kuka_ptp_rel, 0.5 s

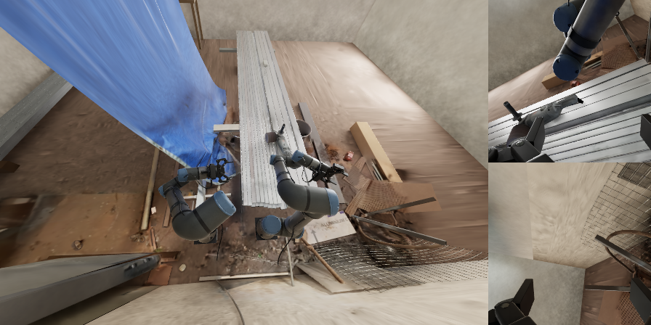R joints -100 -99 -114 49 -24 61, 199 -648 798, -53 -84 -11, -14 22 -97, 88. L joints -53 -80 -131 59 -28 1, 309 4 769, 22 -95 -22, -88 -9 -46, 88. Camera -118 -8 1564, 51 -6 -86, -5 -100 4

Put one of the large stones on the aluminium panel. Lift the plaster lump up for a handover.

R: PTP_REL {A1 -11.19, A2 -4.51, A3 12.53, A4 13.93, A5 -12.50, A6 7.04}
L: PTP_REL {A1 -8.59, A2 -4.02, A3 8.38, A4 17.37, A5 -15.69, A6 -3.89}
